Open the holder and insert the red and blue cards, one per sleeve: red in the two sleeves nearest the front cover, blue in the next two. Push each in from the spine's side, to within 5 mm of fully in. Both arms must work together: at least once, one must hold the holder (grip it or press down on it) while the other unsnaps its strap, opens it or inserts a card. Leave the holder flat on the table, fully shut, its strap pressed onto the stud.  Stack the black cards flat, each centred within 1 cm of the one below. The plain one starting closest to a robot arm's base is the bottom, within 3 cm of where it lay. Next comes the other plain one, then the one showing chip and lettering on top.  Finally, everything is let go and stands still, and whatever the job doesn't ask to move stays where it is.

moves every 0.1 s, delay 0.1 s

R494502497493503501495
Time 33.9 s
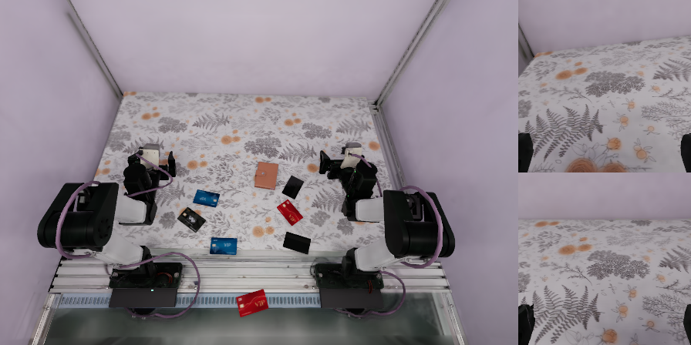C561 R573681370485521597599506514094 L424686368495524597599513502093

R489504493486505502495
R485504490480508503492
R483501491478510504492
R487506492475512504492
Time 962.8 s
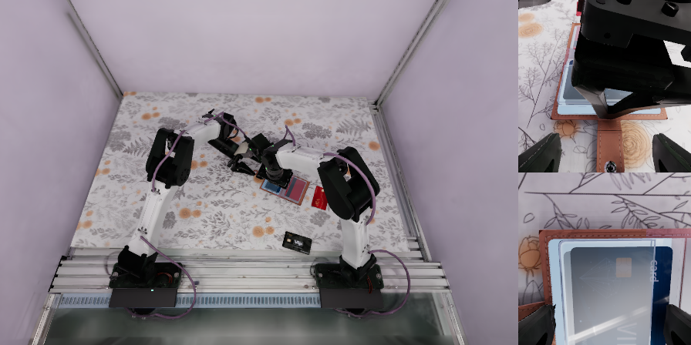C561 R523710359511596525591500458067 L504704363580546461456499410058

R500499501500500499492
R500499501501500500495
R501499501501500500492
R501499501501500500492
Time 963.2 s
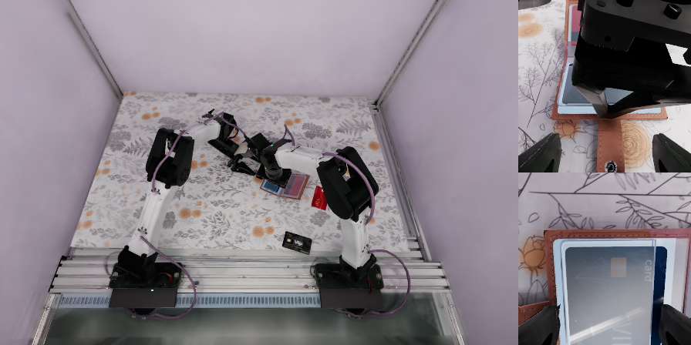C561 R523710359511596525591500458061 L504704363580546461456499410058

R502499500500500499492
R502499500500500499492
R502499500500500499495
R501499501501500500495
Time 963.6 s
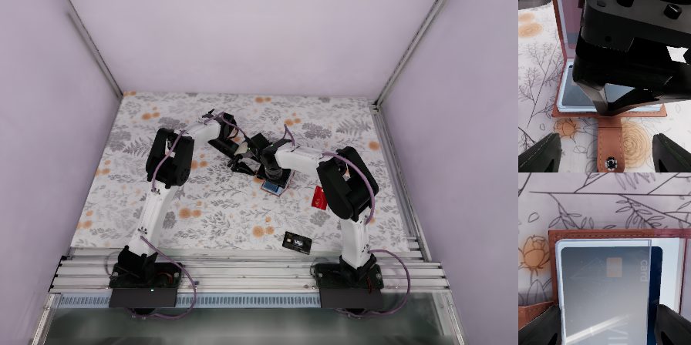C561 R523710359511596525591500458057 L504704363580546461456499410058

R501499501501500500506
hold
hold
R502499500
R502500499
R502500499
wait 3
R502500499500500500514 L495499502
R502500499500500500507 L491499504
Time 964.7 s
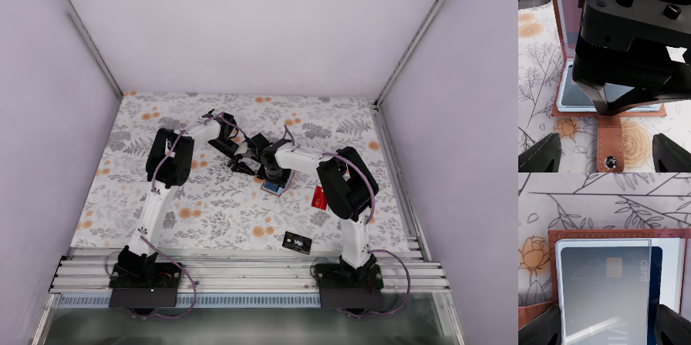C561 R523710359512596525591500458058 L504704363580546461456499410058

L489499505
L490499506
L492500507
L494502505
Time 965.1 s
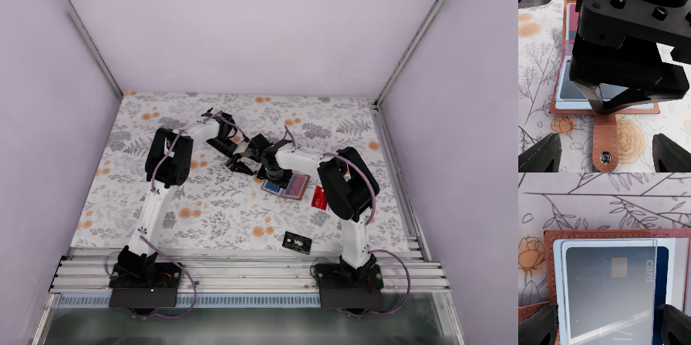C561 R524710359512596525591500458064 L503703363579546460456498410058

L496504504
L497504503
R498497500 L497504504
R498494500 L497504504
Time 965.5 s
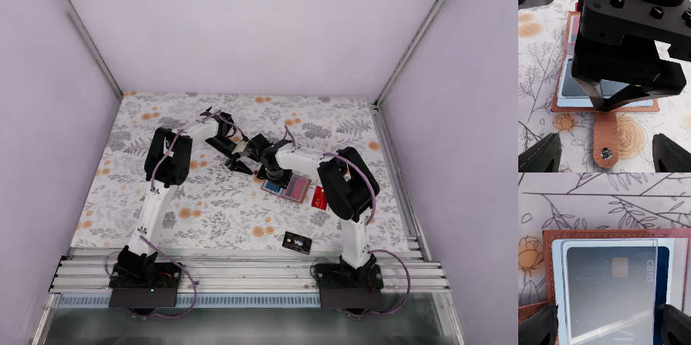C561 R524710359512596525591499458064 L502702363579546460456498410058

R498491500 L498503503
R498488501 L499502502
R497488502 L500500500
R497488502
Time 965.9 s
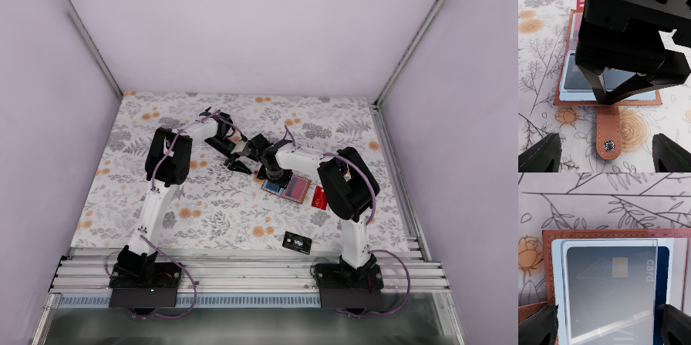C561 R524710359512596525591499458064 L501703364580546460456498410058

R497488502
R497488502
R496489503
R494490505
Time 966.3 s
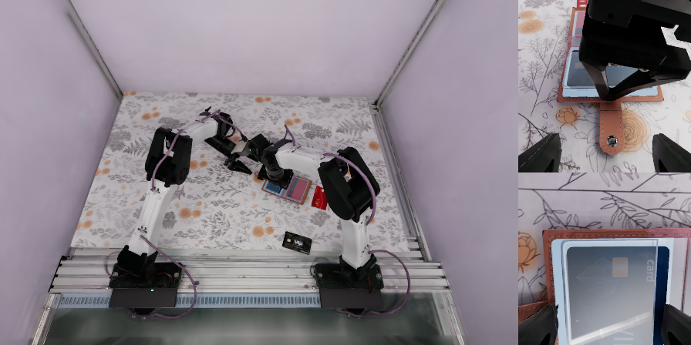C561 R525709358514596524591498458064 L501703364580546460456499410058

R494493505
R496497503
R498500502
R499501501
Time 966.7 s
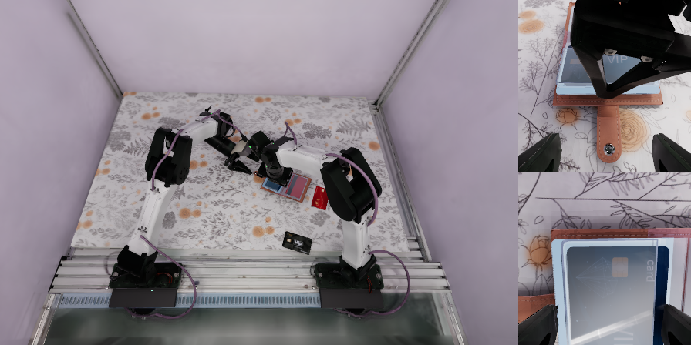C561 R523707359512596525591500458064 L501703364580546460456499410058

hold
R499504500
R500507500
R500509500
R500509500
R500509500
R501509500
R501509500
R501509499
R502509497
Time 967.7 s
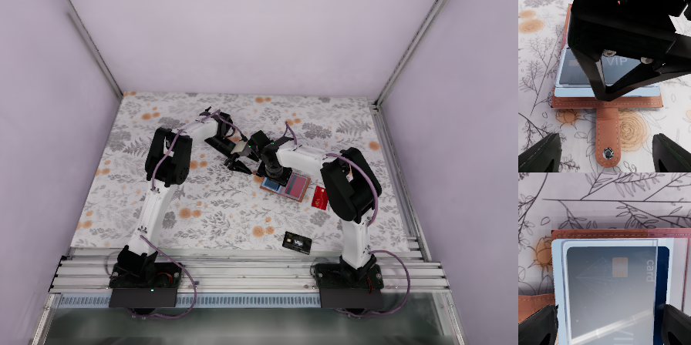C561 R523707360511596526591502458064 L501703364579546460456499410058

R503509497
R503508497498500498500
R502506498
R502504498
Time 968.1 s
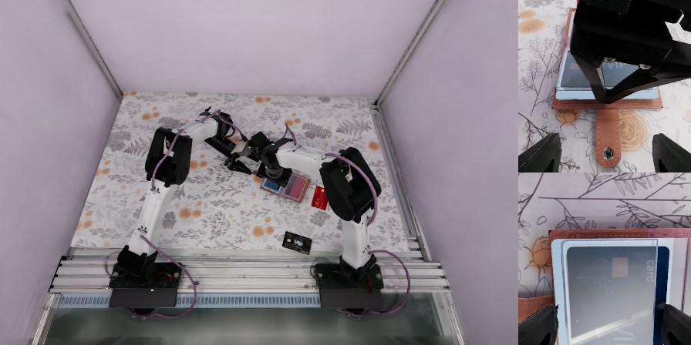C561 R523708359511596526591501458064 L501703364579546460456499410058

R502501499
hold
hold
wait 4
R501499499500500499514
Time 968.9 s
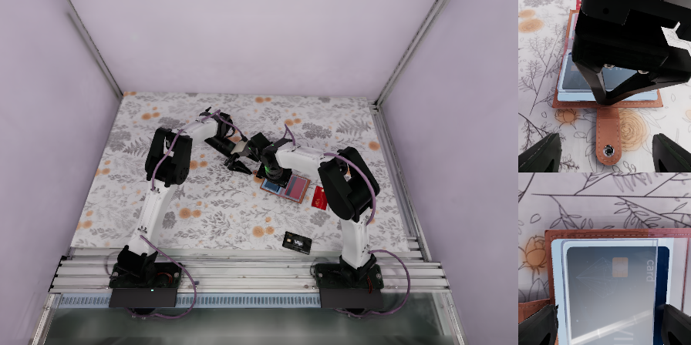C561 R523709359511596525591500458064 L501704364579546460456498410058

R501499499500500499514
R500499500500500500510
hold
hold
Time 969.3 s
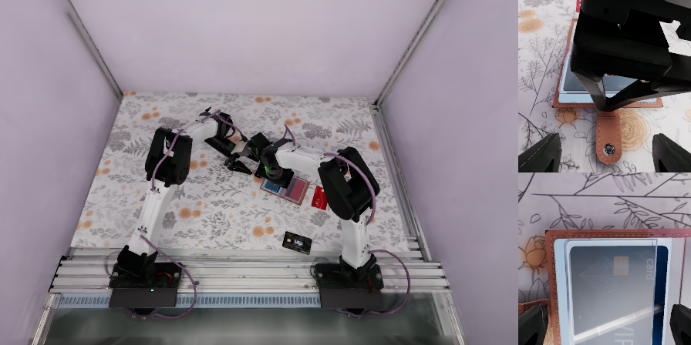C561 R523709359511596525591500458077 L501704364579546460456499410058

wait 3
R500491500
R500482500
R500474501
R498465503
R496468505503500502500
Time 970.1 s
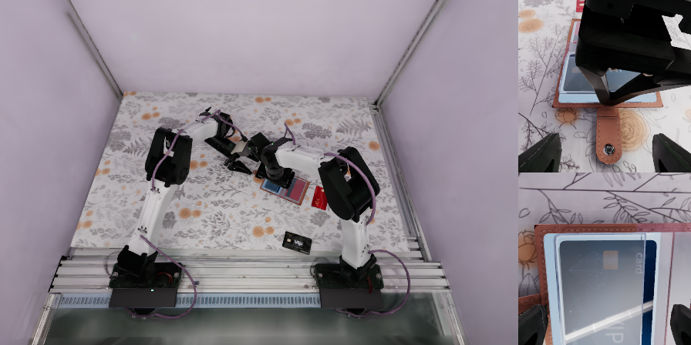C561 R524708358513596523591498458078 L501704364579546460456499410058

R496474504503500502500
R498482503
R499488502
R498488504
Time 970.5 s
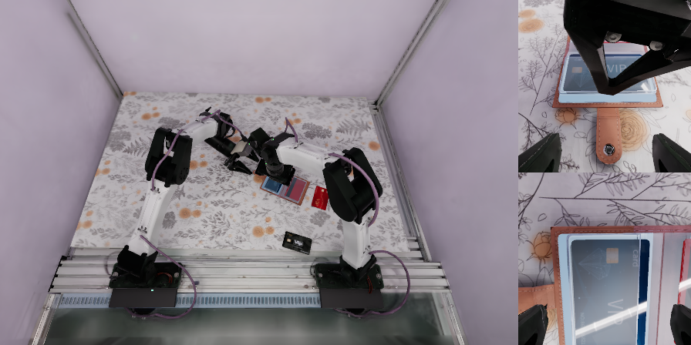C561 R524703358513596523591498458078 L501704364579546460456499410058

R496488505503500502500
R497488505503500502500
R497490505503500502500
R499493503
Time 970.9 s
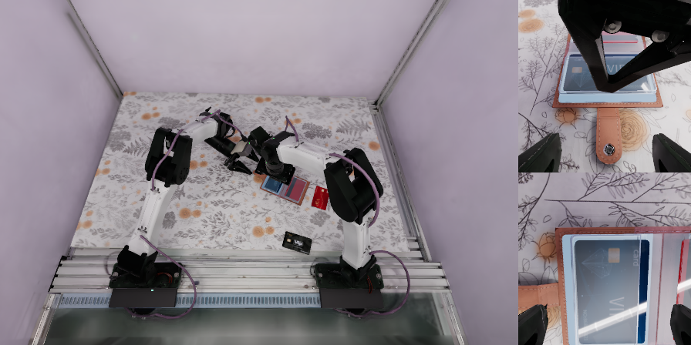C561 R523701359512596524591499458078 L501704364579546460456499410058

R500498501
hold
R500502500
R500502500
R501502500
R501502500
R501502500
R500502499
R500502499
R501502499
R511495492499499506495
R522488485498498512495
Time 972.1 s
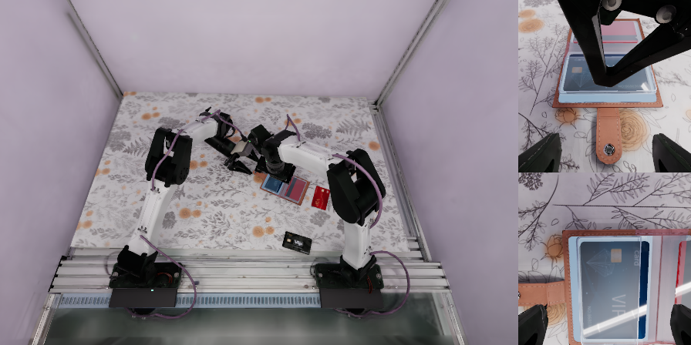C561 R523700359512596526591500458077 L501704364579546460456499410058

R523486481498497514492
R525485481498497521492
R521490481499495525492
R513500481498494521492
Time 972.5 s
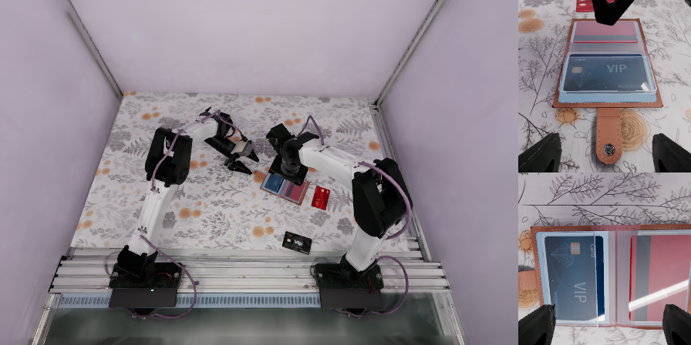C561 R534695354502597525590509457067 L501704364579546460456499410058

R514506481498494522492 L501496499494496503495
R511509482499492525493 L502492497489492505495
R508512483499493522500 L502491497489492506492
R511515483499493523500 L503486499489490506492
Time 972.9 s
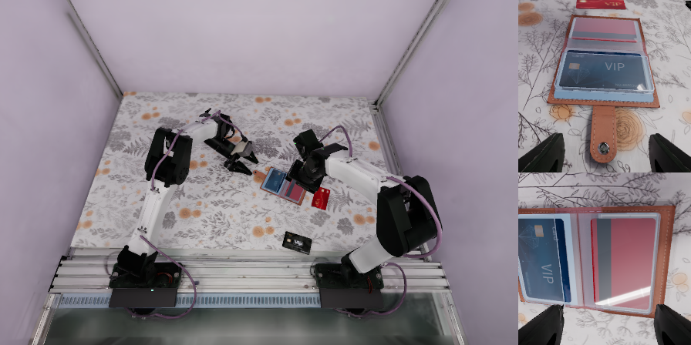C561 R544697347485597522587523457057 L501704363579546460459491409053

R507516486501492524500 L504483502490489506492
R506519485501491523500 L505485500490490506492
R502512490502493518500 L506487499487489507492
R490502498504493514500 L507488499485488508492
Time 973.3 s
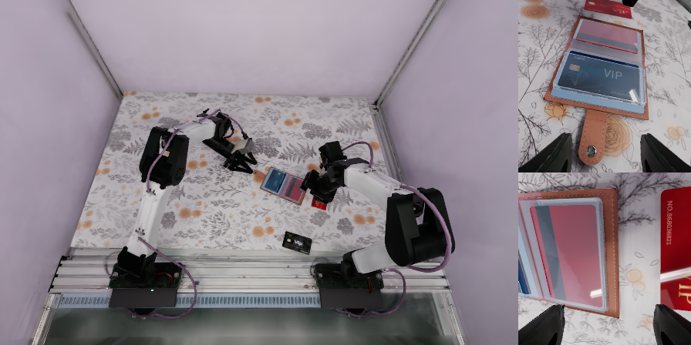C561 R552703341471594518583534456057 L501701362580546463469479407042

R485497502505493511500 L506490497482486510492
R486497501504495509500 L506490497482485511492
R489499499502496507500 L507490498482484511492
R490500498501497506500 L507491499482484510492
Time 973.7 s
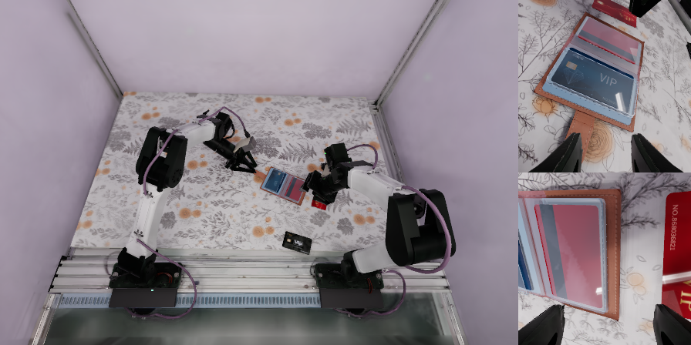C561 R551703342465592520582540460057 L503698360580548464483460410031

R492500498501497505500 L507494500482484510492
R494500499500498504500 L507496500481483510492
R496500499 L507499499481483511492
R498499500 L507499499482483511492
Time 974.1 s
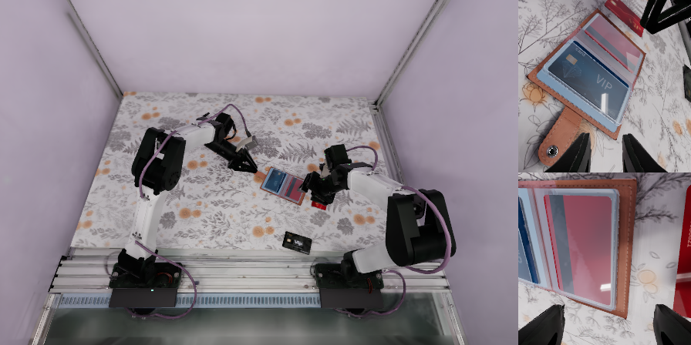C561 R549703341461590520581544462057 L504697358580550466502442419020

L507499500482484510492
L507500501483484510493
L506503501483484510494
L506505500482484510495
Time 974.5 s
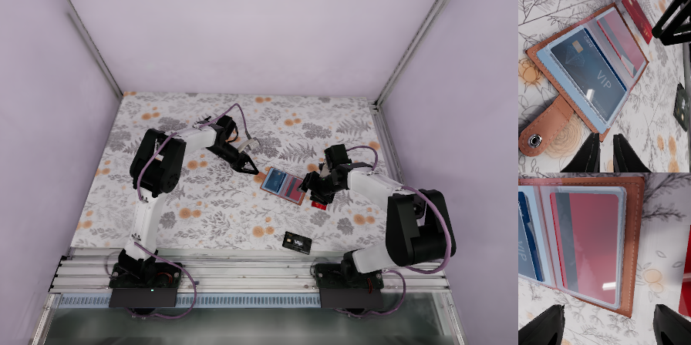C561 R549703342459589520581545463057 L506698357579552468520428433009

L507506499483484510495
L507505500485485509500
L506503502489488507500
L506501503491489506500
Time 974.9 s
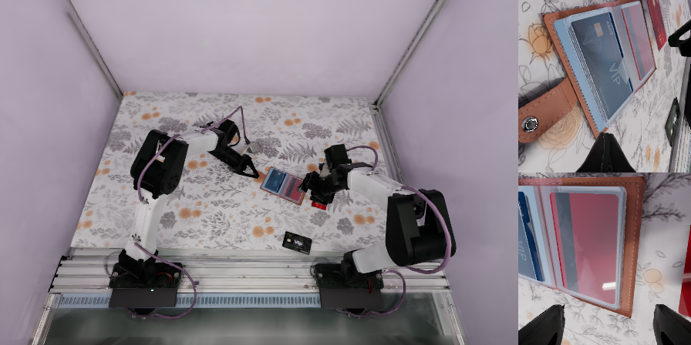C561 R549703342459589520581545463057 L507702356578555468536420452000

L506501504493490505500
L505503502492491505500
L505503502493492505500
L505500504496494503500
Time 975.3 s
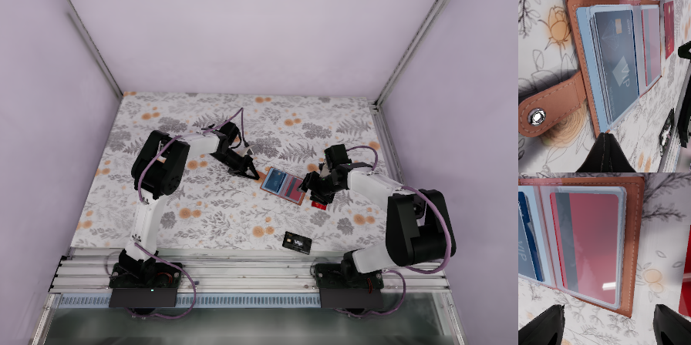C561 R549703342459589520581545463057 L508704355577556469545418464000

L504499504499496501500
L504499504
L504499503
L504497504
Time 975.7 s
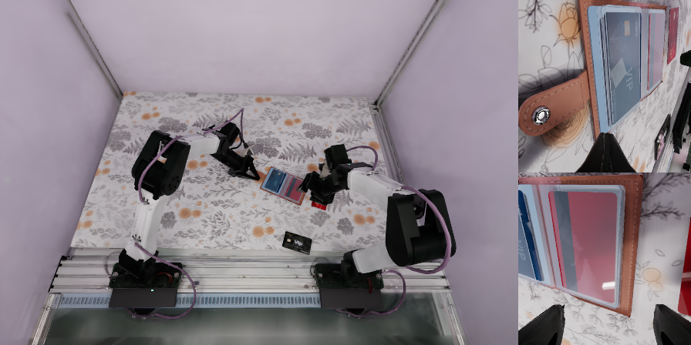C561 R549703341459589519581545462057 L508704356577557470549418470000

L504497504503500500500
L503497503
L503497502
L502497503
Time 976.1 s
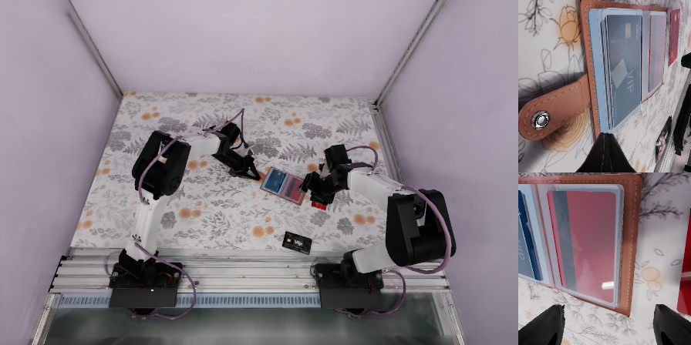C561 R549703341460589519581545462057 L509704356577557471549419469000

L501496503
L501496502
L501496502
L501497502
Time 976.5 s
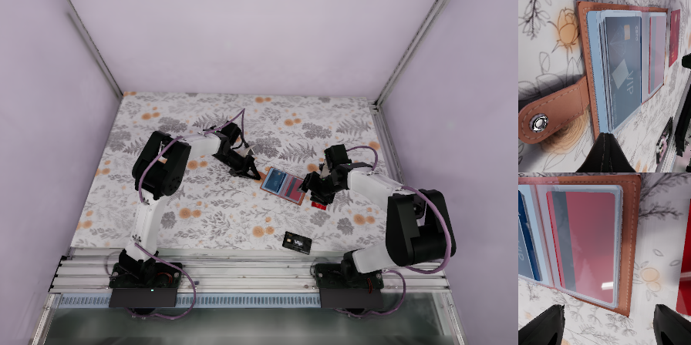C561 R549703341460590519581544462057 L509704356577558471549419468000

L500498502
hold
hold
hold
hold
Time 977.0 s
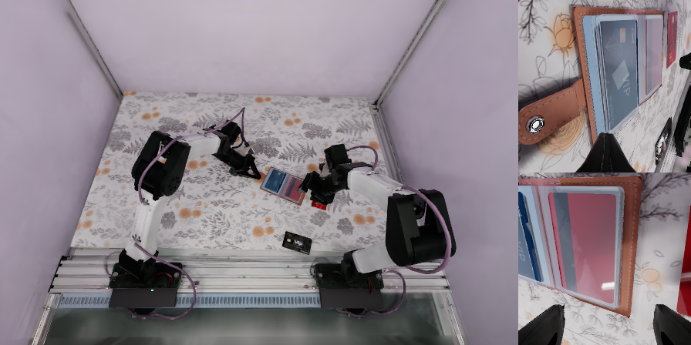C561 R549703341460589520581545462057 L509703356577557472549419468000

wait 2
R497506501500500499500 L504506497500500501500
R495510502500500498500 L507509496500501502500
R494512503499500497500 L509512495501501503500
R493510504 L509512494501501503500
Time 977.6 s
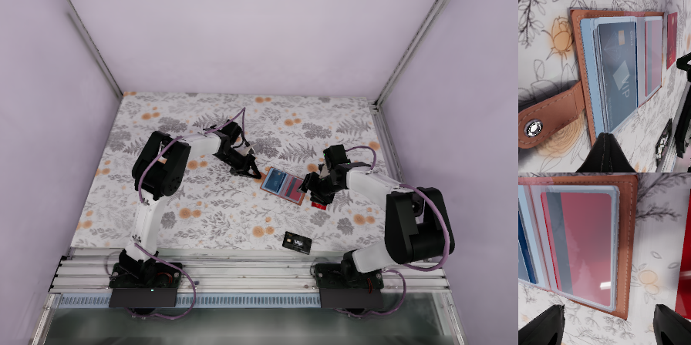C561 R549705341461590518582543462057 L510704356576558472549419467000

R494508504 L507514496
R495507506 L504517498
R496505505503501500500 L501517499
R496508504 L500520498
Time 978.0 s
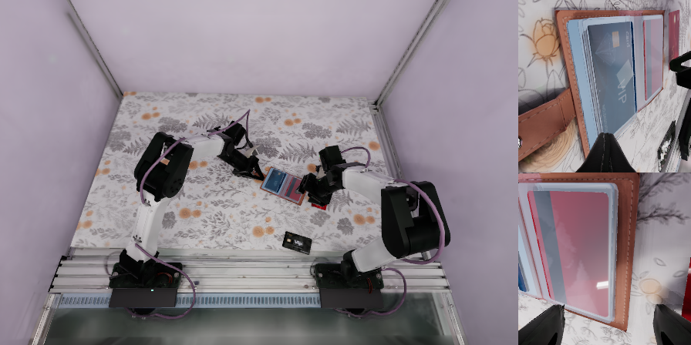C561 R548707342463591517583541461057 L513704356576559473549421465000

R496509502 L500523496
R496510500 L500524495497500502500
R497509498 L499524494497500502500
R498507496 L499525492496500503500
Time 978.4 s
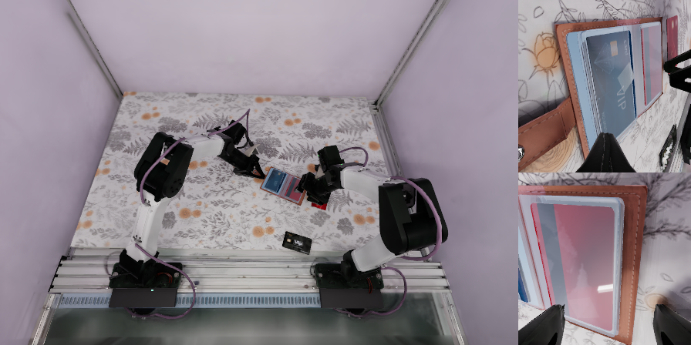C561 R547708343463591519582542462057 L513704357576559474549421463000

R498506495 L498525492496500503500
R498506494 L498525491495500503500
R499506494 L497525491495500503500
R499506494 L497525491495500503500
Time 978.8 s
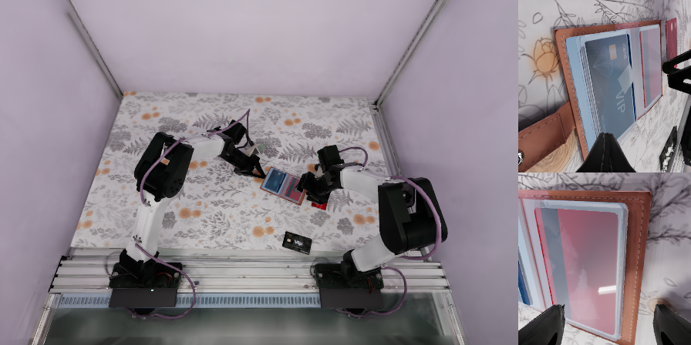C561 R547708344463591519582542462057 L513704357577559475549421463000

R499506494 L497523491495500503500
R499505494 L498517493496500502500
R499505494 L499506497
R499505494 L499505498
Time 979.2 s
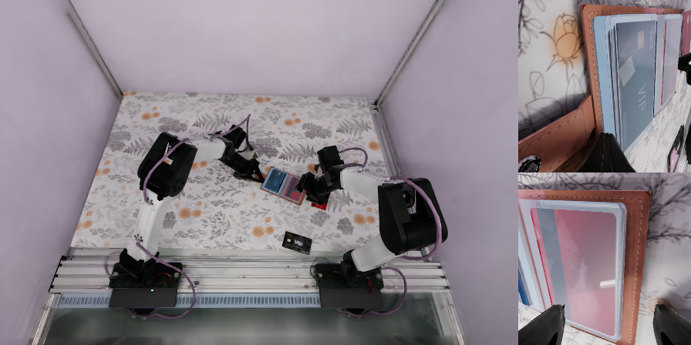C561 R547709344463591520582542462057 L513709355576559473550420466000

R499505494 L499505498
R500505494 L499504498
R500505494 L499504498
R500505494 L499504498
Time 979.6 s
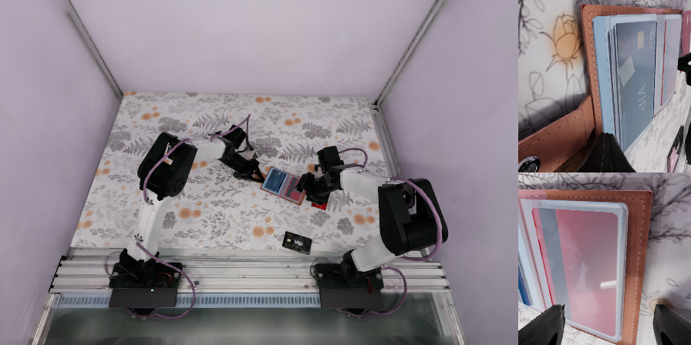C561 R547709344463590521582543462057 L513709355576559473550420466000

R500505494 L499504498
R500505494 L499504498
R500505494 L499504498
R500505494 L499504498
R500505494 L499504498
R498505495 L499504498
R495504496 L499504498
R493504497 L499504498
R492503498 L499504498
R492502499 L499504498
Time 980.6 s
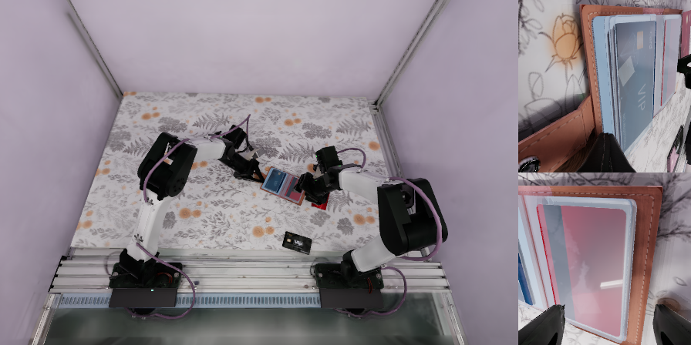C561 R546709344463590521582543463056 L513709355576559473550420466000

R492502501 L499504498
R494502501 L499504498
R496502501 L499504498
R498502500 L499504498
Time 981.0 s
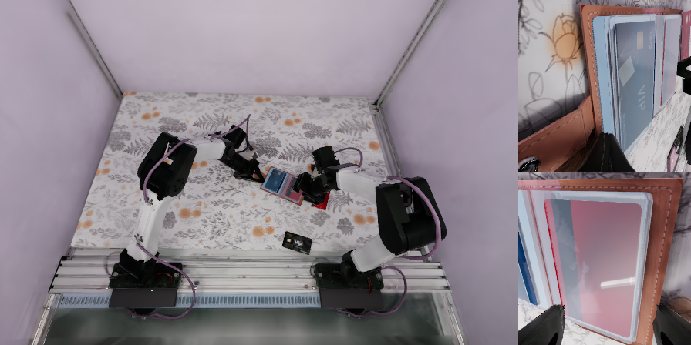C561 R544709344463591520582542462056 L513709355576559473550420466000

R498502500 L499504499
R497499500 L499504498
R497497500 L499504498
R497495500 L499504498
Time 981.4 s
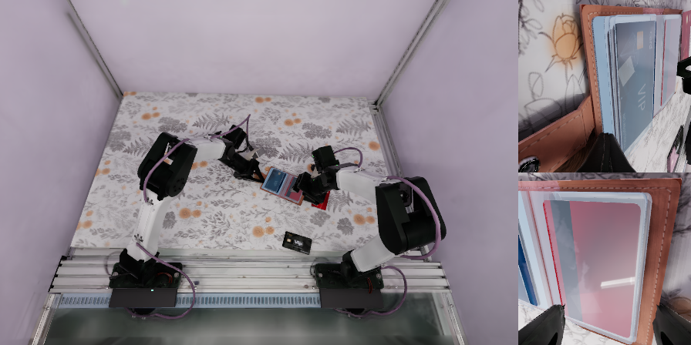C561 R544709344463591520582542462056 L513709355576559473550420466000

R497492500 L499504499
R496487501 L499504499
R495481501 L499504498
R493474505 L499504498
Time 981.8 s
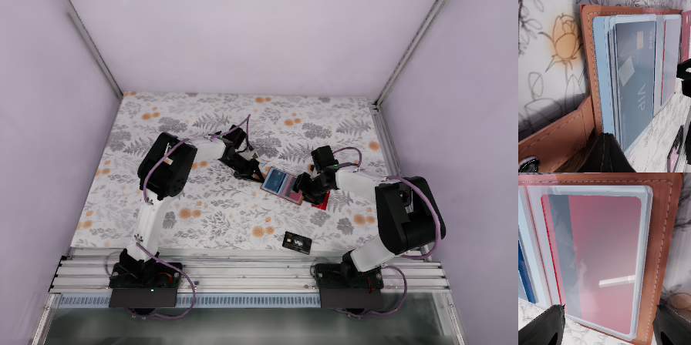C561 R544708343464591518583540461056 L513709355576559473550420466000

R490469507 L499504499
R485466509503499504500 L499504499
R480464511505499507500 L499504498
R474464514507499510500 L499504498
